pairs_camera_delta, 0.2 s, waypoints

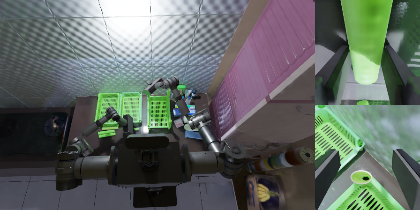R -78 -145 1412, -45 -4 89, 69 -66 31, 42. L -192 205 1476, 34 40 85, -11 -88 46, 23. Camera 1419, 0 -46 -89

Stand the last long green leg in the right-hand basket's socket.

R: position x=+0 y=+1 z=+1 rotation rx=+0.2 ry=-0.2 rz=-0.1 grip=-1 | L: position x=+0 y=-18 z=-37 rotation rx=+0.1 ry=+0.0 rz=-0.3 grip=-2
